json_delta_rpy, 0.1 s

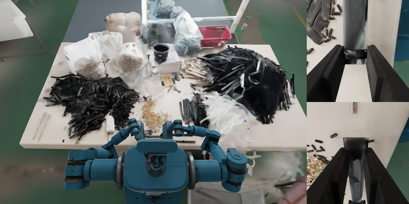R 329 -62 52, 1 31 -95, -100 0 -1, 15. L 329 90 48, 0 -21 -98, -100 -1 0, 22. Camera -148 22 1396, 51 -1 -86, 1 -100 1

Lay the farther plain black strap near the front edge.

{"right": {"grip": 0.12}, "left": {"position": {"x": -0.3, "y": -12.1, "z": -0.6}, "grip": 0.21}}
